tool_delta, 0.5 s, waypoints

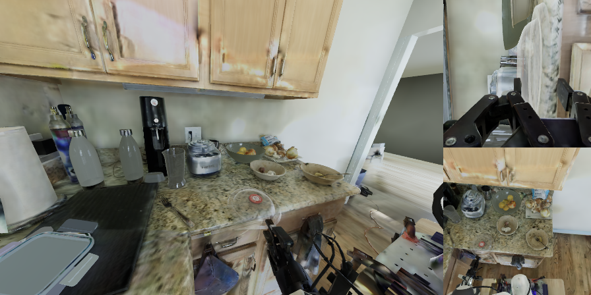R 170 378 308, -10 -2 99, 1 100 2, 46. Camera 392, 1 31 95, 100 -4 0

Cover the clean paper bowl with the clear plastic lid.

R496514524497497501500
